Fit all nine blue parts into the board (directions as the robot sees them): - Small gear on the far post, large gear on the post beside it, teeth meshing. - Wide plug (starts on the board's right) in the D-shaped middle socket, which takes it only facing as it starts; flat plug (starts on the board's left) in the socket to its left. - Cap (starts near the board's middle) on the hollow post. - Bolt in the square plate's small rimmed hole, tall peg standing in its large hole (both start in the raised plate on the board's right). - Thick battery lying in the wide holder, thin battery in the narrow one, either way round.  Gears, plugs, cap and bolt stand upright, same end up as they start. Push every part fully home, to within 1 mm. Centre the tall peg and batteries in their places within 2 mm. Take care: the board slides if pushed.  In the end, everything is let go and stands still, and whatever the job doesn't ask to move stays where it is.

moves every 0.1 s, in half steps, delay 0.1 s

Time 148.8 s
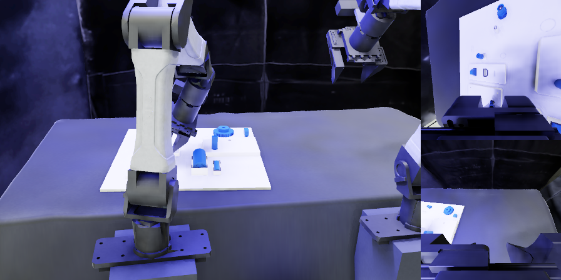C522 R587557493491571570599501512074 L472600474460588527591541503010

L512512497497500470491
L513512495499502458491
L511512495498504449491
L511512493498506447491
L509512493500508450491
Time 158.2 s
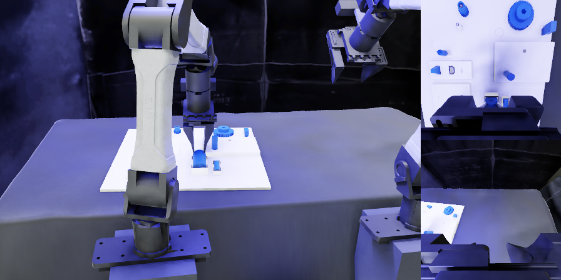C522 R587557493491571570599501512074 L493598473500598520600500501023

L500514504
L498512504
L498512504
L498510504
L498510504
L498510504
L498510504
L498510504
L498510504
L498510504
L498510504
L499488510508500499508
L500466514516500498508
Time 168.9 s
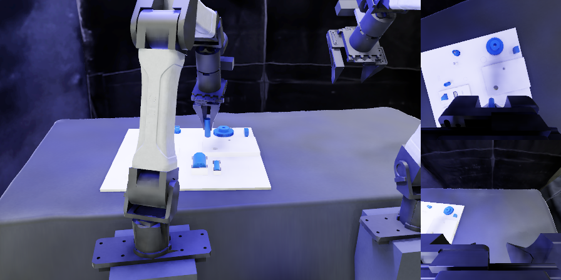C522 R587557493491571570599501512074 L497587487503595532598504479013

L430500462498476520490
L424500457498474522490
L412504444495470524490
L428500458496476520490
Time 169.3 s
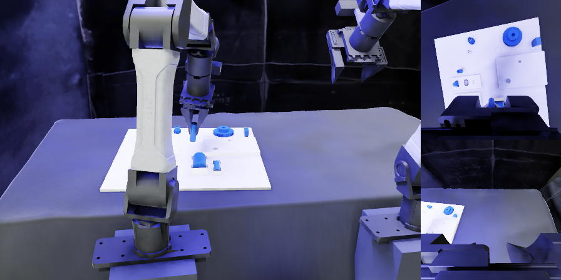C522 R587557493491571570599501512074 L487588481491595530599512490013

L428500458496476520490
L425502451496474522490
L416504440493472523490
L429500452496476520490
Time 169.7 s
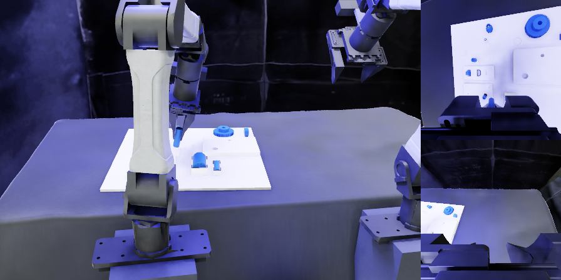C522 R587557493491571570599501512074 L478589474481594527598520501013

L440504461496480518490
L450512464494484517490
L451516466494484515490
L457514473496486514490
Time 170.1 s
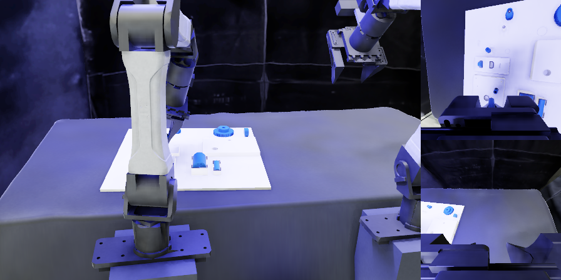C522 R587557493491571570599501512074 L470591468472593523596527509013

L464508482501488512490
L473508491503492508490
L480510496503494506490
L484512498503494506490
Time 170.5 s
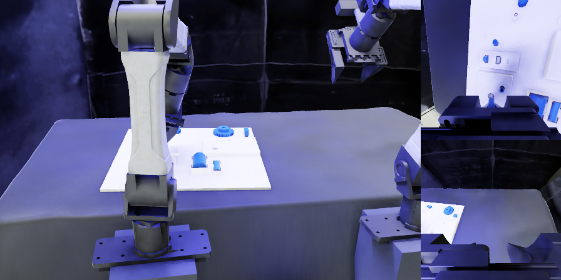C522 R587557493491571570599501512074 L467593466468593520595530512013

L486514500501496506490
L488516501501496506490
L488514499500496504490
L488512497500496504490
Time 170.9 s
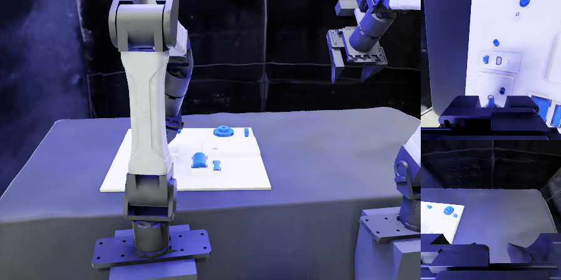C522 R587557493491571570599501512074 L466595466467592522594530513013

L488508497498496504490
L489508495498496504490
L489506495497496506490
L489506495497496506490
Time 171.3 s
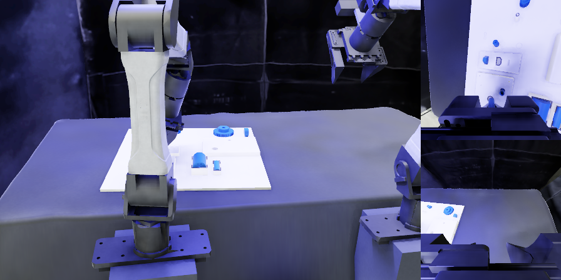C522 R587557493491571570599501512074 L466596466467592522594530513013

L489506493496496504490
L491506495
L494506495
L498506496
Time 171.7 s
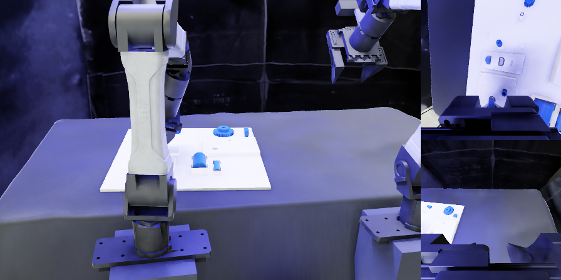C522 R587557493491571570599501512074 L465596466466591522594532515013

L500506496
L500504496
hold
hold
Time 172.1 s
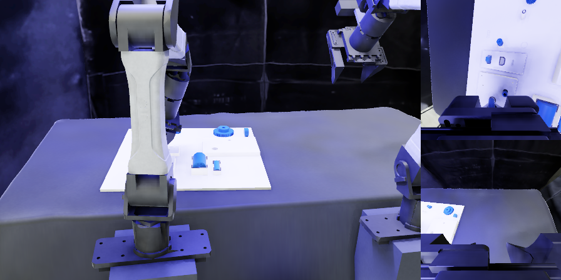C522 R587557493491571570599501512074 L465596466465591521593532515013

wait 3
L501504494496500502490
L499508492
L499512492494500501490
L497512490492500501490
L499514492492500501490
L499514492492500501490
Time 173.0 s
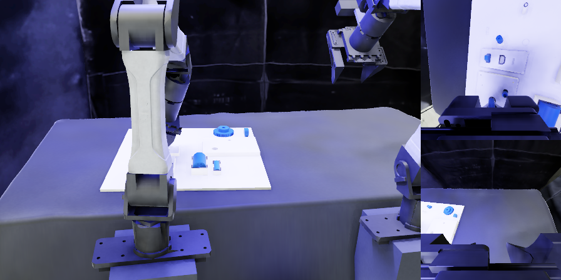C522 R587557493491571570599501512074 L465598465465592518593533514013

L499508494
L500504496
hold
hold
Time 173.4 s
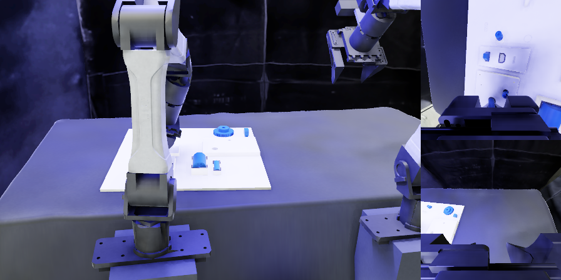C522 R587557493491571570599501512074 L464599464464592516593534514013

hold
L506500499500500498490
L512502501500500496490
L518504502501500492490
L522506502501500490490
L522506502501502492490
L522506502501502492490
L516506502502502478490
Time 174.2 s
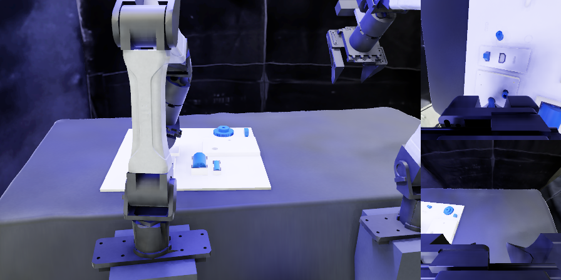C522 R587557493491571570599501512074 L465600464464592516593533515013

L512506499504504466490
L510506499505504456490
L508504497506506448490
L508504497508508449490
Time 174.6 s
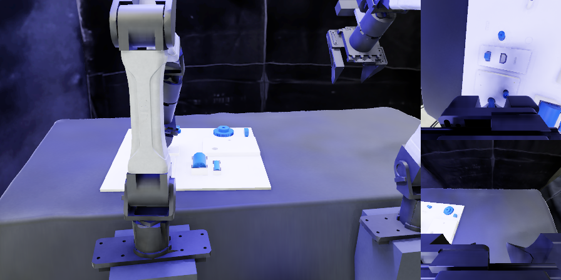C522 R587557493491571570599501512074 L464600464475595516596522518013

L507504495508512451490
L504504496506512466490
L500502496506512483490
L500502496505512494490
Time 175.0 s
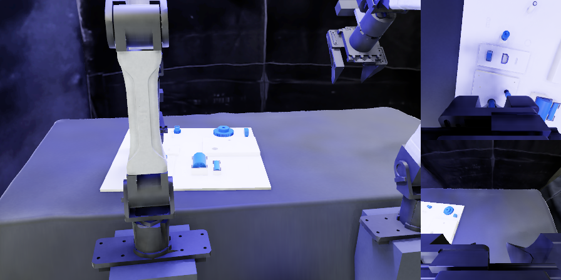C522 R587557493491571570599501512074 L463601464494598518598502519013

L500502496504512496490
L500500496502510496490
L500502496502508498490
L500500496502506498490
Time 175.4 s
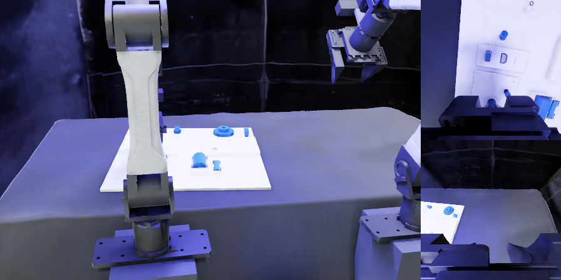C522 R587557493491571570599501512074 L463601464496598519598501517013

L500500496502506498490
L500500496502506498490
hold
hold
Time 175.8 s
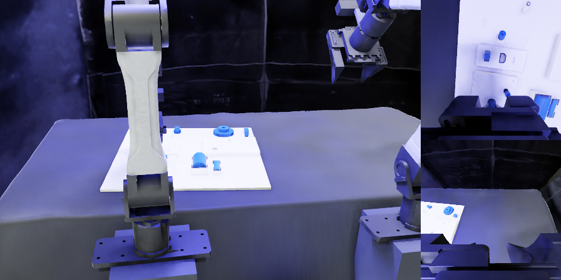C522 R587557493491571570599501512074 L463601464497598520599500515013

hold
hold
hold
hold
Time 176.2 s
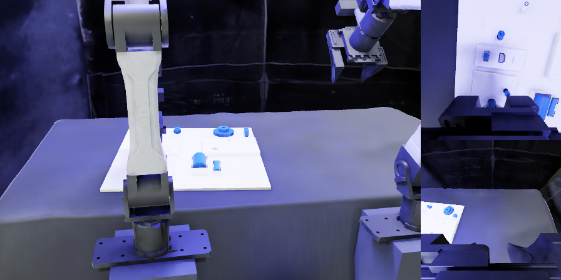C522 R587557493491571570599501512074 L463601464497598521599500514013

hold
L500500498500500500515
L500498500500500500515
L500498500500500500515
L499492508
L500466520514500502500
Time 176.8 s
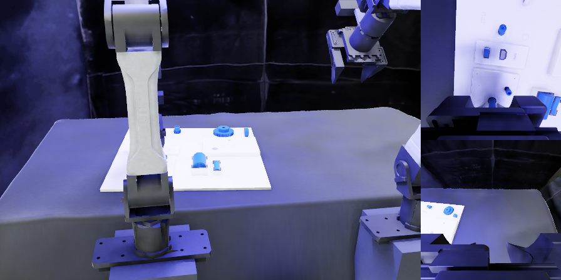C522 R587557493491571570599501512074 L463602462497598519599500514028

L499442526524500503500
L499416530536500506500
L498398532542500507500
L499406526538500506500
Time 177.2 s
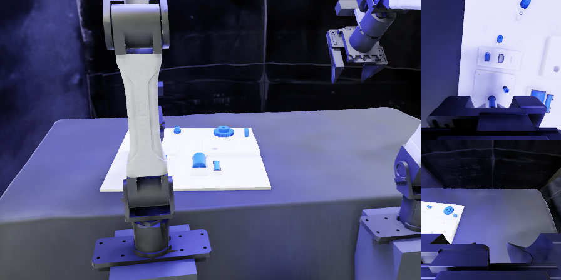C522 R587557493491571570599501512074 L463596464496596528599500514027

L500424520530500503500
L519452528520500502500
L540470541514502502500
L560480555512502501500
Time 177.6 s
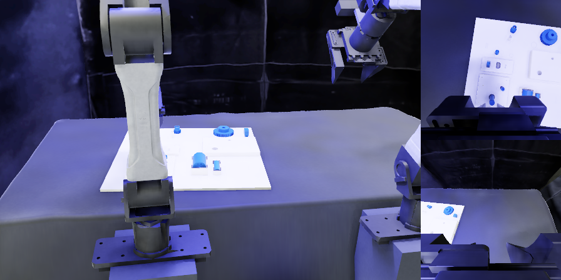C522 R587557493491571570599501512074 L463587466495592540599500513027

L575480571514500500500
L570480580514496502500
L567478588518492502500
L568476594520490500500
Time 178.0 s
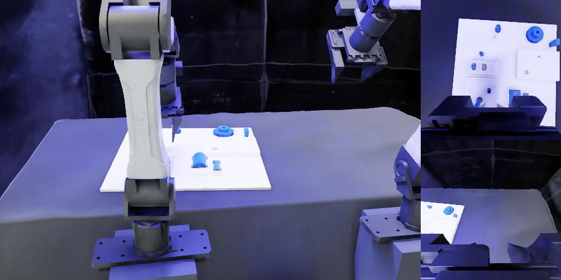C522 R587557493491571570599501512074 L475588470497592538600500507027

L570476594522490500500
L572476597522492500500
L576476597522492498500
L576478595522492498500
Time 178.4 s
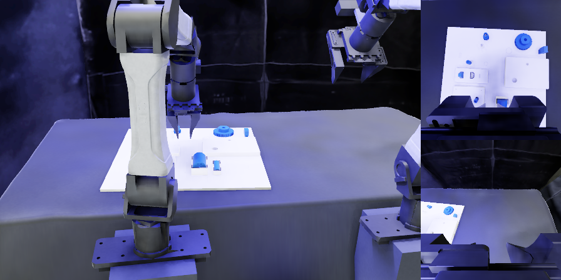C522 R587557493491571570599501512074 L485589478497592540600501506027

L580478595520492498500
L582480594520492498500
L582480592520492498500
L583482586518494498500
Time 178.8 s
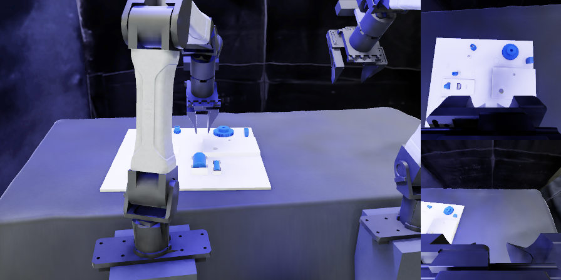C522 R587557493491571570599501512074 L496589488497590543600501505027

L583482584519494496500
L581482582517494496500
L582484576514494498500
L584488574512494497500
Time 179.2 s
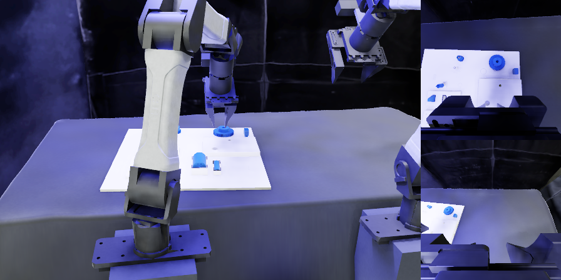C522 R587557493491571570599501512074 L508589498498588547600500504027

L583492566510494499500
L574498557508494499500
L563502547506494501500
L552502540506494501500
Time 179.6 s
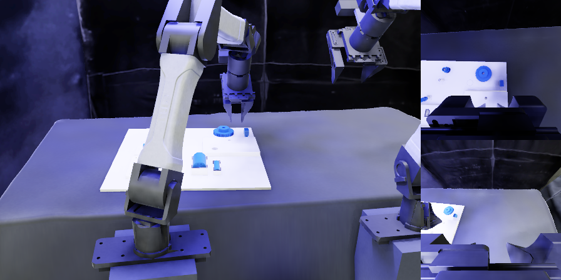C522 R587557493491571570599501512074 L519589508499586551600499503027

L545502533506494501500
L539500529504494500500
L532504524504494500500
L524508521504494498500
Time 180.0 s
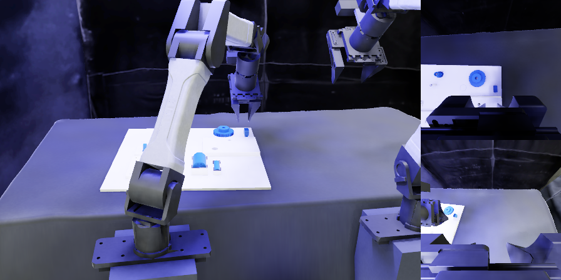C522 R587557493491571570599501512074 L524590512499586552600500503027

L519512514504494498500
L518514516504496498500
L520518518504496498500
L520522520504496498500
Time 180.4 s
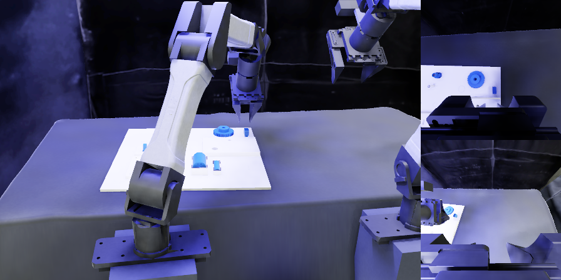C522 R587557493491571570599501512074 L525591513498586551600500503027

L520518522506496499500
L520508522508496497500
L520502522508496497500
L522500523510496497500
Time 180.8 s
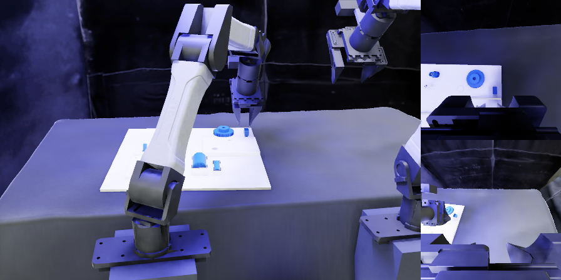C522 R587557493491571570599501512074 L524594512497587550600501503027

L522500523510496497500
L522500523510496497500
L520500520508496497500
L516496516506496497500
L513490513506498497500
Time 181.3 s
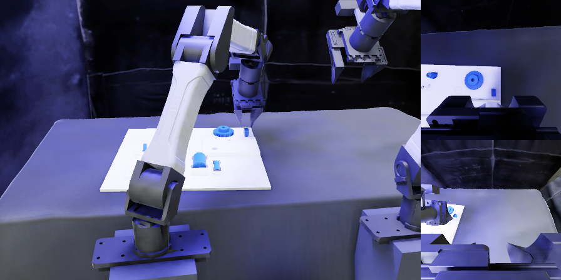C522 R587557493491571570599501512074 L525595513497586551600501504027

L507486511504498496500
L501490506
L500494502
L496500498
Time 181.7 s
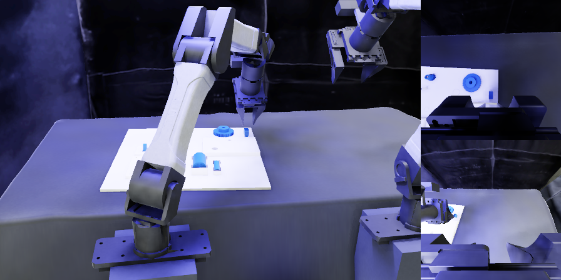C522 R587557493491571570599501512074 L527594516498584554600499506027

L496502496
L496502496
L496502496
L496502496
L496502496
L496502496
L496502496
L496502496
L498514504
L497524512
L499524512
L500528516500502502500
L500524520
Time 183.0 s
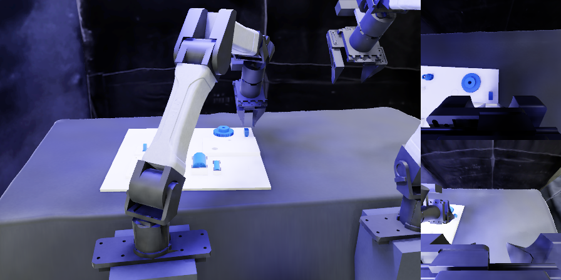C522 R587557493491571570599501512074 L527597516497585552600500506027

L499518526
L499512528506502499500
L499510530506504499500
L499510530506504499500
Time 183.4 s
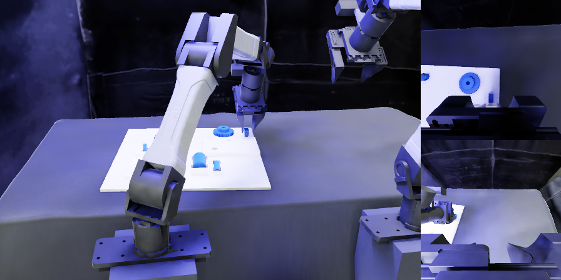C522 R587557493491571570599501512074 L527600516496586551600501506027

L501512530506504499500
L501514528506504499500
L501512524506504499500
L502506522506504499500
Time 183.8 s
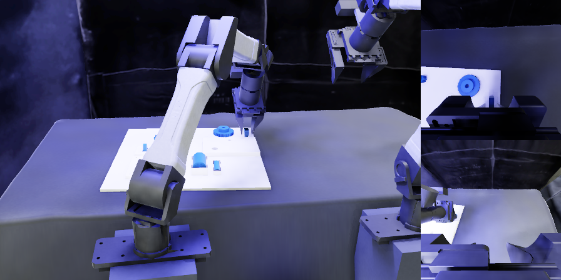C522 R587557493491571570599501512074 L527602518496586551600501506027

L502500520506504499500
L502500518504504498500
L500500518504504498500
L500500518504504498500
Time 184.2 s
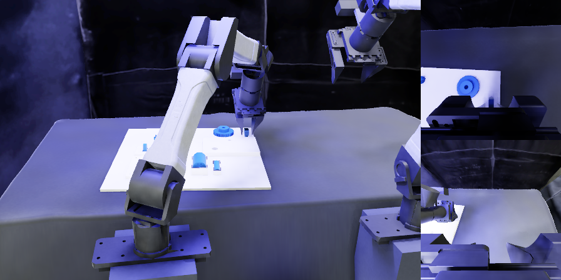C522 R587557493491571570599501512074 L527603518496586551600501506027

L501502512
L503500508
L506500505
L506498503
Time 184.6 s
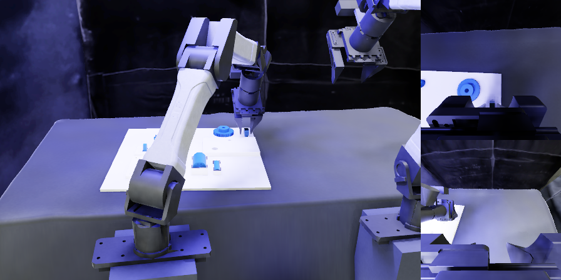C522 R587557493491571570599501512074 L526603520496585553600501505027

hold
hold
hold
hold
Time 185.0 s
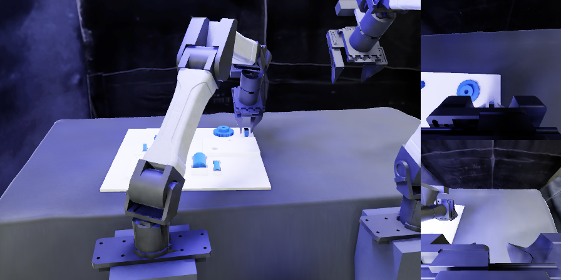C522 R587557493491571570599501512074 L527602521497584554600501505027

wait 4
L500502498500500500473
L500502498500500500473
L500502498500500500487
L498502498500500500491
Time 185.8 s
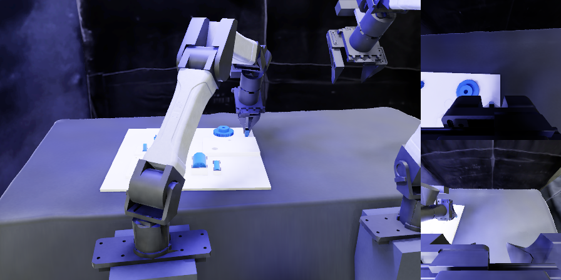C522 R587557493491571570599501512074 L527603521497584553600500504010

L498502498500500500491
L498502498500500500491
L500486498502500498491
L500470500504500496491
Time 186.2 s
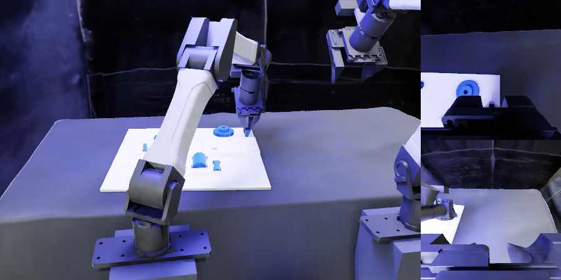C522 R587557493491571570599501512074 L527602521498584554600500504010

L500452500508500497491
L502434502511500495491
L502424502513500493491
L502414504515500494491
L477418493513500491491
L450430480509500491491
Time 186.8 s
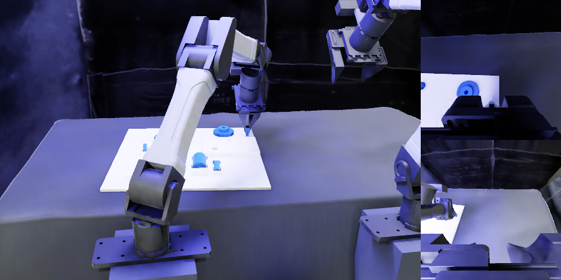C522 R587557493491571570599501512074 L527601522498584555600499504010

L423446469505500491491
L411458470503500490491
L413462472505502489491
L444462482507504491491
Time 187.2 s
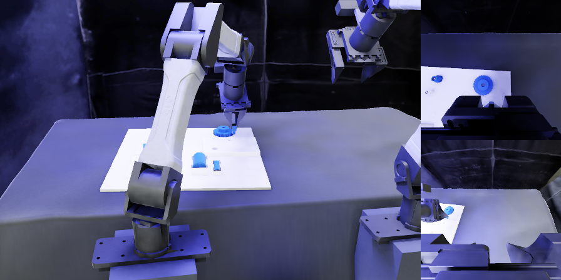C522 R587557493491571570599501512074 L517597517500584554600496506010

L452460481507506491491
L450458480509508489491
L435462469505508489491
L444462476505506491491
